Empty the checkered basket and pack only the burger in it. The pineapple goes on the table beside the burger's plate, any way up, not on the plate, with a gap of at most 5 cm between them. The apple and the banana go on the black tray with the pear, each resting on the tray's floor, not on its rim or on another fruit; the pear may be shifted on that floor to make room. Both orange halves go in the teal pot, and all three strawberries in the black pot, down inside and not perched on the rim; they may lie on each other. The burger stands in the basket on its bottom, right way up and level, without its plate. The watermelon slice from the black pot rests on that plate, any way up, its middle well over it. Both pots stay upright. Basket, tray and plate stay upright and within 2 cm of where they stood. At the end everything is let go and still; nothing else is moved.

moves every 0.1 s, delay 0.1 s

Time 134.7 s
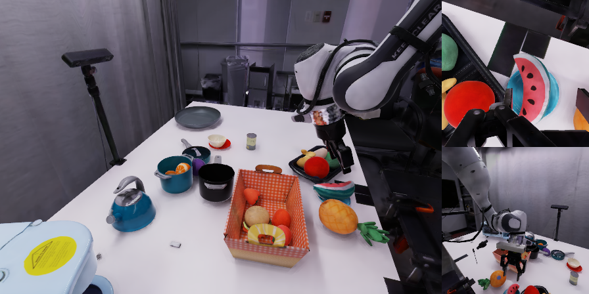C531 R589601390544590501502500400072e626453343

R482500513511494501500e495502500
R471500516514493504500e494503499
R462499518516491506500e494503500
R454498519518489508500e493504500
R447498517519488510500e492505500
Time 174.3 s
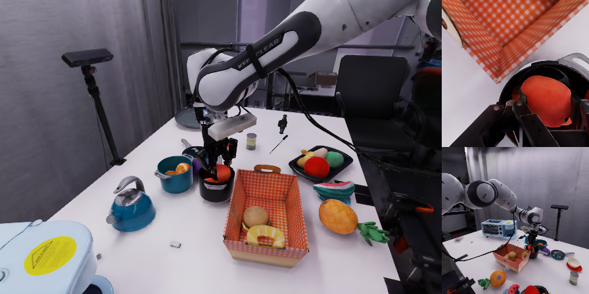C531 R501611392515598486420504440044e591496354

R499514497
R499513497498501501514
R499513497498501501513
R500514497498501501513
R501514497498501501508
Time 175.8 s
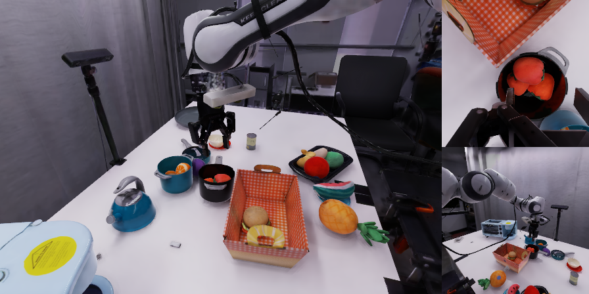C531 R497586392511598484419500441078e594489354

R507493504500500497511
R508500504500500496500
R508501504500500496500
R507501504500500497500
R504500505
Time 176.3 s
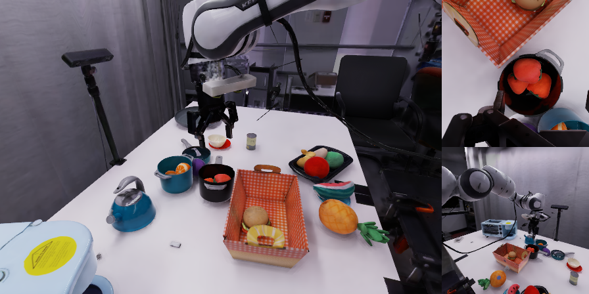C531 R498584392512598483419500441089e595487354

R502500505
R500500503
hold
hold
hold
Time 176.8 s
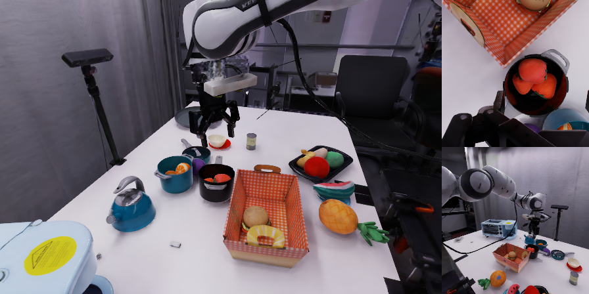C531 R499584393514598484419502441089e595488355

hold
hold
hold
hold
hold
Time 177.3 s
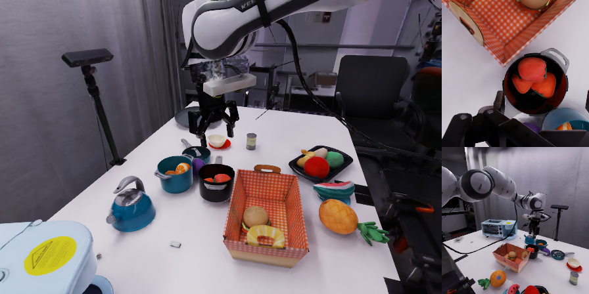C531 R499584394514598484419502441089e595488355

hold
hold
hold
hold
hold
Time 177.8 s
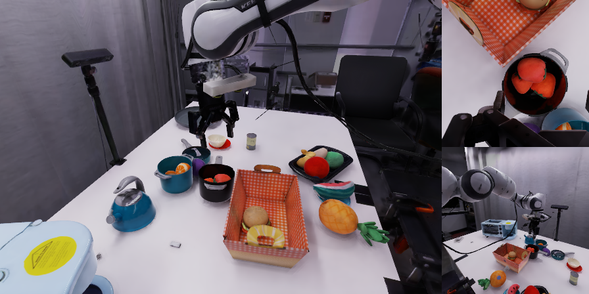C531 R499585393514598484419502441089e595488355

hold
hold
hold
hold
hold
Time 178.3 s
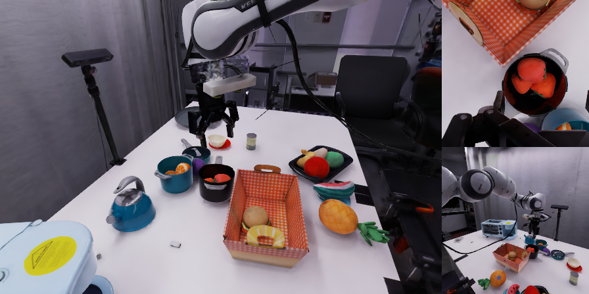C531 R499585393514598484419502441089e595488355

done
